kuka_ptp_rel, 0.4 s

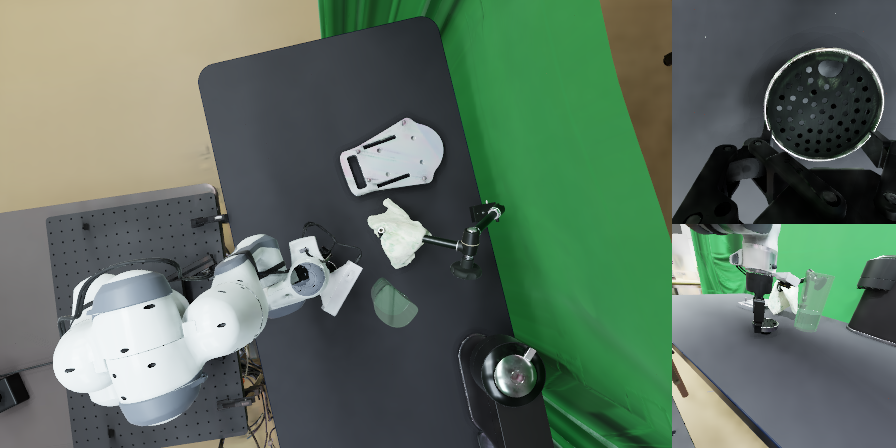R joints 1 19 4 -152 -7 171 -128, 403 53 19, 0 0 -100, -65 -76 0, 77. Camera 474 112 1379, 1 4 -100, 99 -16 0

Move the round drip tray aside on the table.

PTP_REL {A1 -0.32, A2 -5.35, A3 2.85, A4 -1.24, A5 1.97, A6 -4.61, A7 0.55}
GRIP(36.2)
